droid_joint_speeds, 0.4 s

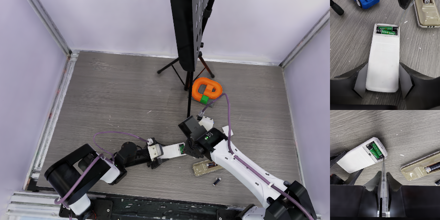R joints 41 94 67 -49 7 56, 241 -84 78, 26 7 -96, -26 -96 -13, 10. L joints -39 108 19 70 29 10, 239 13 19, 34 -90 -29, -94 -35 -1, 56. Camera 61 6 892, 40 2 -92, 7 -100 1

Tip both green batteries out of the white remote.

[-0.01, -0.04, 0.02, -0.06, 0.02, 0.00, 1.00, 0.01, 0.01, -0.01, 0.03, 0.01, -0.02, 0.82]
